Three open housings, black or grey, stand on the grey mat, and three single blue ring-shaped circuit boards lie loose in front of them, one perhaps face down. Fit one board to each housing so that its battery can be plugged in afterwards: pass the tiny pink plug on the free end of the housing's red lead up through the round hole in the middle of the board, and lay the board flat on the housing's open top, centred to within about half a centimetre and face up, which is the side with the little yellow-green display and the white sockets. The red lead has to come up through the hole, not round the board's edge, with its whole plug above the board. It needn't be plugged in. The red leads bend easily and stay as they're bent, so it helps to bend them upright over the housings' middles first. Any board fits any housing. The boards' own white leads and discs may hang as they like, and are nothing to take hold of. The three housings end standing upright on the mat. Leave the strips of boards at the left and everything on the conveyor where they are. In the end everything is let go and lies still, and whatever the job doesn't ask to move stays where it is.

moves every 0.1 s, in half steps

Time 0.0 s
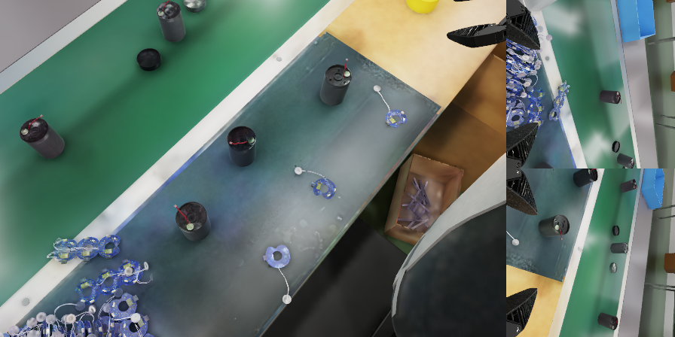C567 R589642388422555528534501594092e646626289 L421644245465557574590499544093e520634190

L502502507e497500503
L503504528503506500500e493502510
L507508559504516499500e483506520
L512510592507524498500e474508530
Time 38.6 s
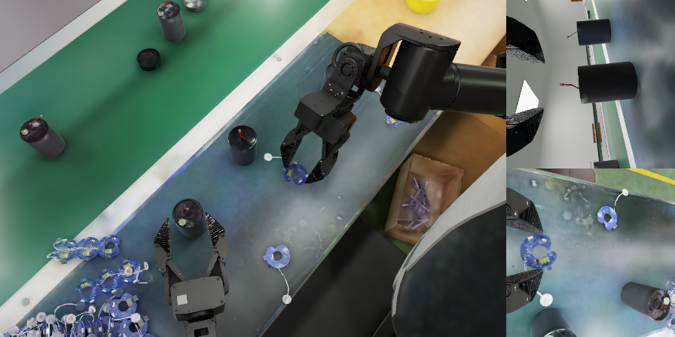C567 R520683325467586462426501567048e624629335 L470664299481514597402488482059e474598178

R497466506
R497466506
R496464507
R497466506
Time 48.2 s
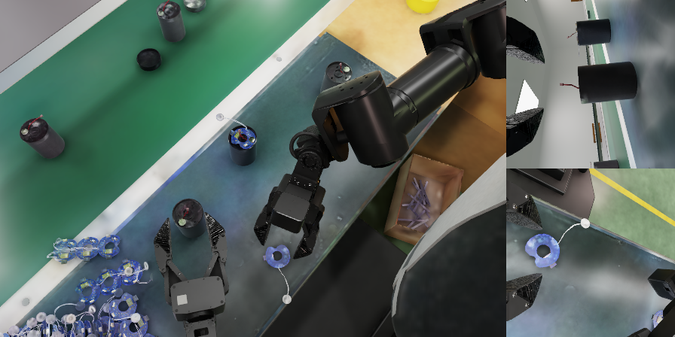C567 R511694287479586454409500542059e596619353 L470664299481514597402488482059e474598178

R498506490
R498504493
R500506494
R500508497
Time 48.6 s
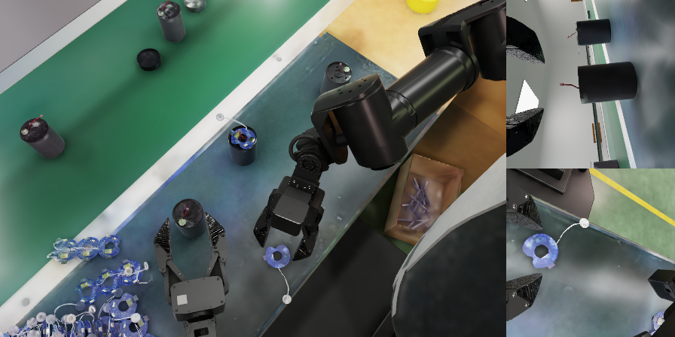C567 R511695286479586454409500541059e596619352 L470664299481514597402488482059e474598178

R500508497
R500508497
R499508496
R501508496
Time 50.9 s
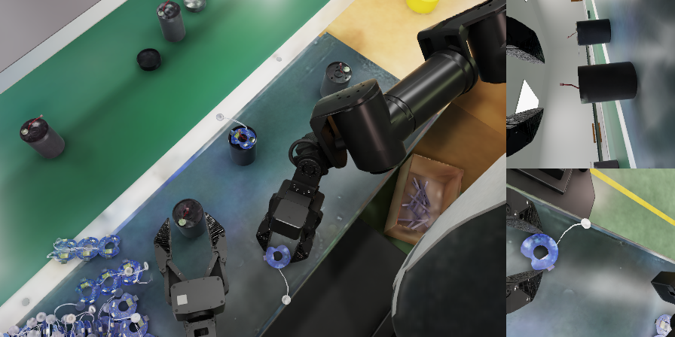C567 R511696286480587454409501541048e596620351 L470664299481514597402488482059e474598178

R499470501
R494466503
R496466504
R496474504
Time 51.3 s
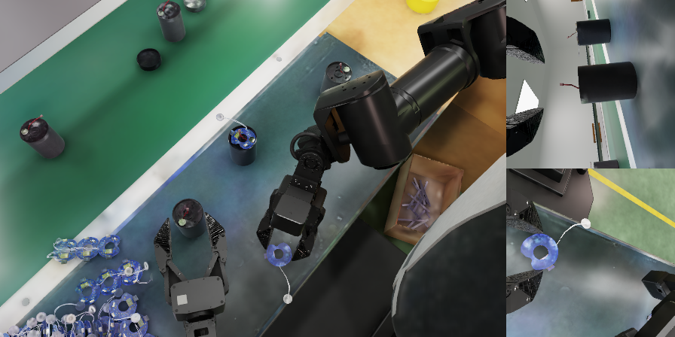C567 R511690286480587454409500541048e595619353 L470664299481514597402488482059e474598178

R497486503
R499494501
R499496501
R497498503
R497498503
hold
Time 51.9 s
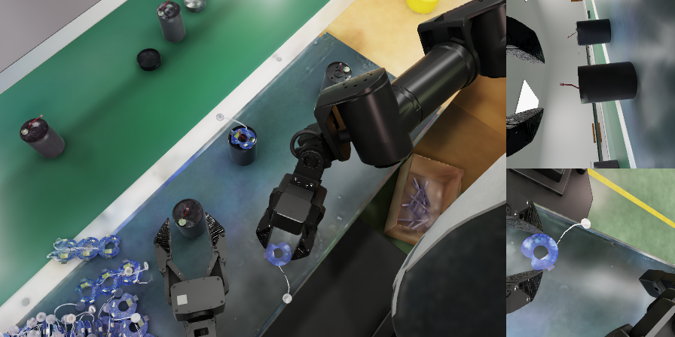C567 R511689286479586454409500541048e595618353 L470664299481514597402488482059e474598178

hold
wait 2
R503502508499502496500e500500500
R508506527491512483500e501500501
R511508549480524469500e504500501
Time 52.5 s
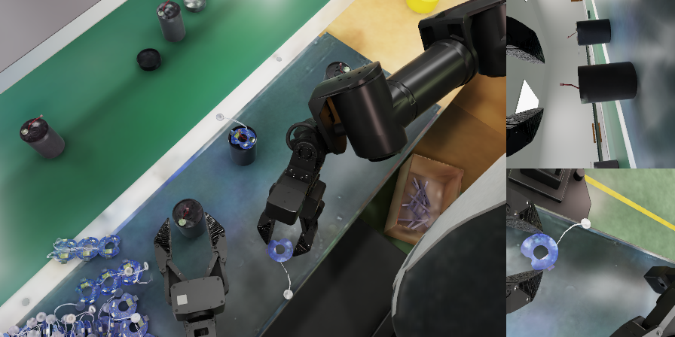C567 R512690289485585450412511545048e595618353 L470664299481514597402488482059e474598178

R511500566465534458500e507500501
R508480575451542456500e510500501
R499448576438548457500e514500503
R486418578427550463500e514500503
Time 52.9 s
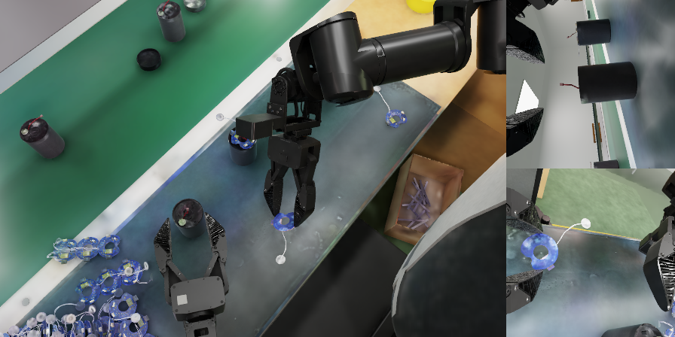C567 R514682302491563423436556553048e597618354 L470664299481514597402488482059e474598178

R472392584422552475500e514500503
R469380592422550486500e517500503
R472384595431542497500e516500501
R480406587446534504500e513500501
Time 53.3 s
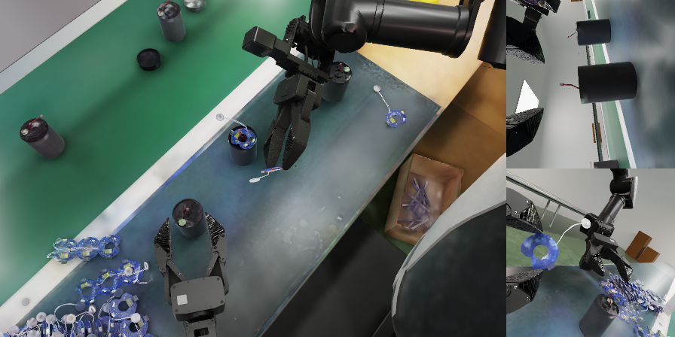C567 R509660317471523407455583534048e600618354 L470664299481514597402488482059e474598178

R490442557466522503500e508502500
R498482523487508502500e504502499
hold
hold
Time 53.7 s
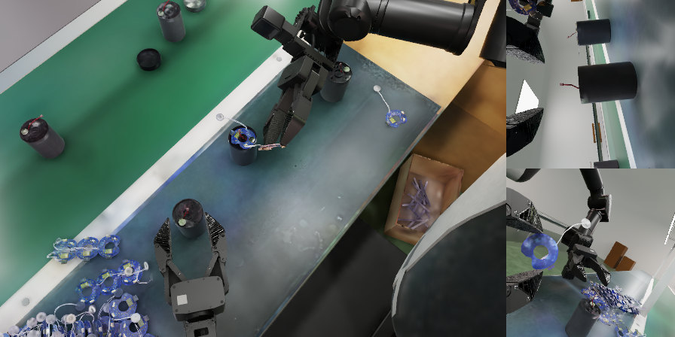C567 R508652324462509408456586526048e601618354 L470664299481514597402488482059e474598178

R500502497
R500502497
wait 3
L516500512500500497500e499504504
L560498541498502493500e499516516
L617486574497506489500e499530530
L660464590497510486500e499536538
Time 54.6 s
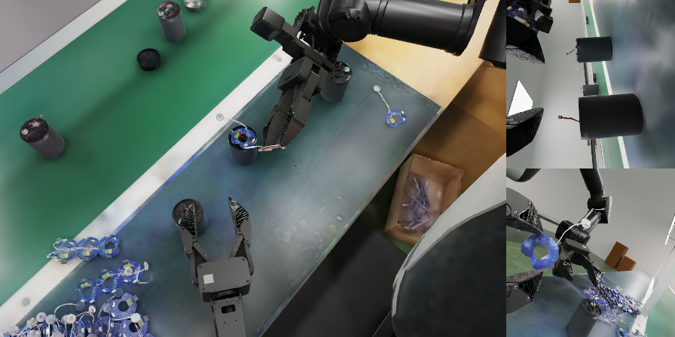C567 R508653324462509408456586526048e601618354 L484663308482518597402491484059e473602182

L668444582498512487500e499536544
L648436562501512490500e499532541
L598450536501510496500e501520528
L544476515e500508511
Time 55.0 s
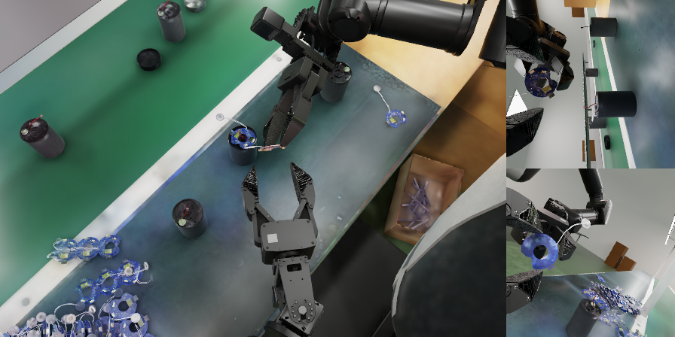C567 R508653324462509408456586526048e601618354 L508654319490519598401496490059e473607188

L511492503
L503500500
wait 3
L499498507
L499498513
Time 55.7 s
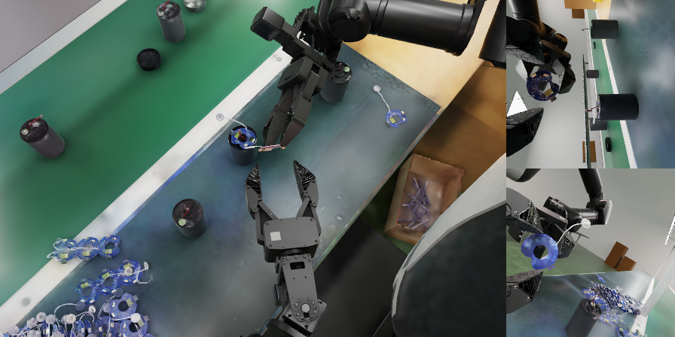C567 R508653324462509408456586526048e601618354 L509654319490520598401496491059e473607189

L496498516
L496496513
L496496513
L497496511
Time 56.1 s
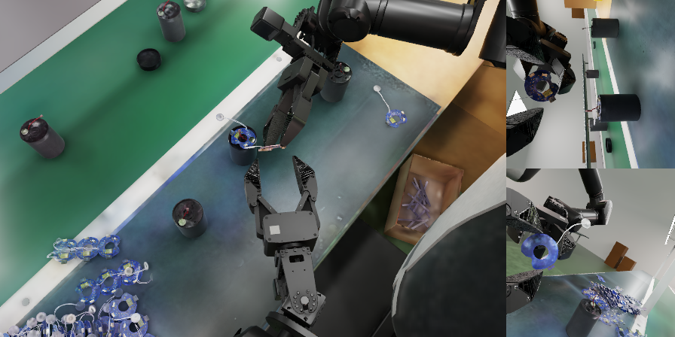C567 R508653324462509408456586526048e601618354 L508653322490520598401496491059e473608190

L496496513
L496498513501498501500
L497498511
L497498509
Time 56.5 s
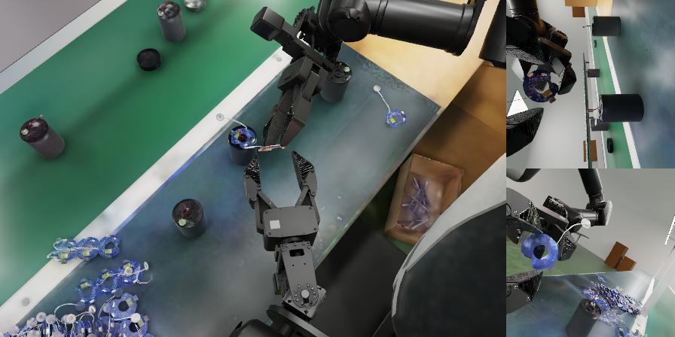C567 R508653324462509408456586526048e601618354 L508653324489519598401496490059e473609192

L497498509
L496496510
L497496511
L497498509
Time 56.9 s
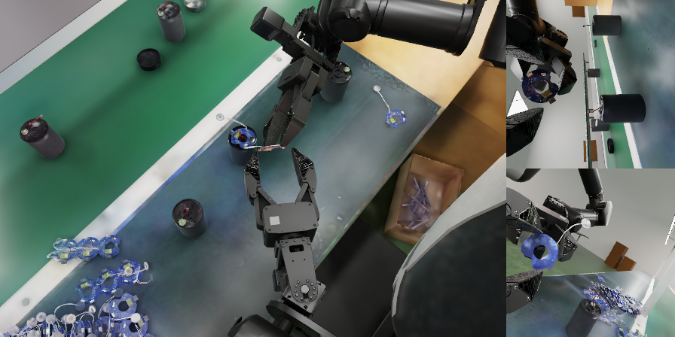C567 R508653324462509408456586526048e601618354 L508653325489519598401496490059e473610193

L497498509
L496498510
L495496511
L494496509
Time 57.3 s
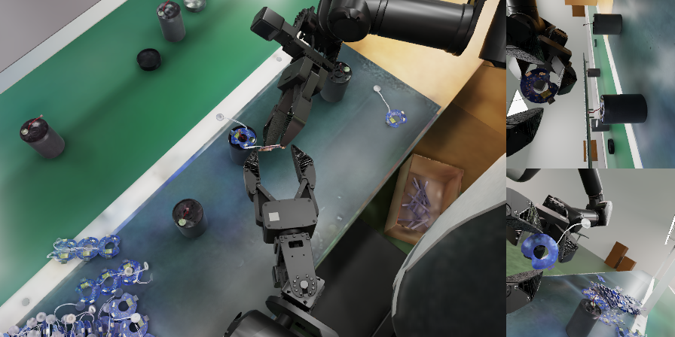C567 R508653324462509408456586526048e601618354 L508653326489519598401496490059e473610194

L497498506500500500484
L500498503500500500484
L499498501500500500487
L499498501500500500494
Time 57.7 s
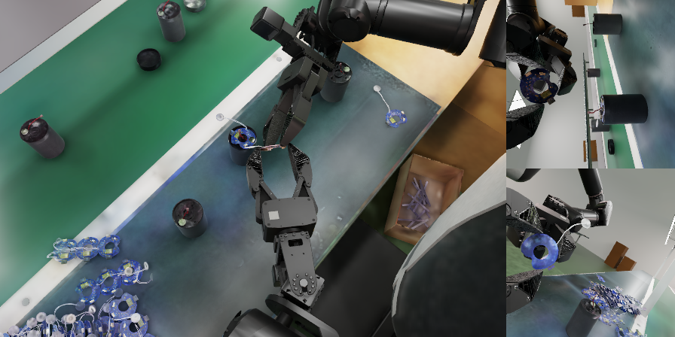C567 R508653324462509408456586526048e601618354 L508653327489519598401496490048e473610194

L499498501500500500495
L499498501500500500495
L497498500500500500505
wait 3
R501500499500500500514
